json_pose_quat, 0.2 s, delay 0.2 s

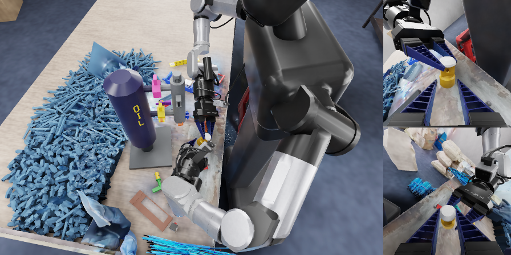R 191 39 127, -9 93 -37, 77 30 57, 34. L 220 50 95, -37 -86 -36, -74 51 -45, 47. Camera 278 469 887, -3 -53 -85, -100 5 0
{"right": {"position": [0.191, 0.039, 0.127], "rotation": [0.273, -0.330, -0.758, -0.493], "gripper": 0.034}, "left": {"position": [0.220, 0.050, 0.095], "rotation": [0.381, 0.267, -0.779, 0.420], "gripper": 0.047}}

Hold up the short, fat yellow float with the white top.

{"right": {"gripper": 0.000}, "left": {"position": [0.217, 0.043, 0.092], "rotation": [0.380, 0.267, -0.781, 0.417], "gripper": 0.006}}
